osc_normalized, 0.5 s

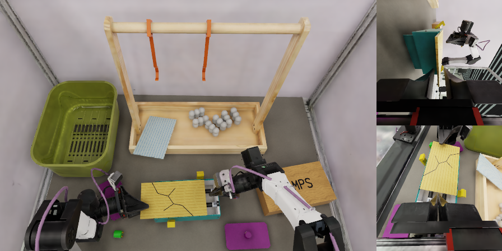R 266 -90 135, -17 90 -41, 97 23 9, 0. L 231 142 99, 32 -94 -8, 1 -8 100, 28. Camera 4 -2 1050, 50 0 -86, 1 -100 1

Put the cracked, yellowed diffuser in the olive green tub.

[0.000, 0.000, 0.000, 0.000, 0.000, 0.000, 1.00, -0.007, -0.003, 0.066, -0.003, 0.052, -0.012, 1.00]
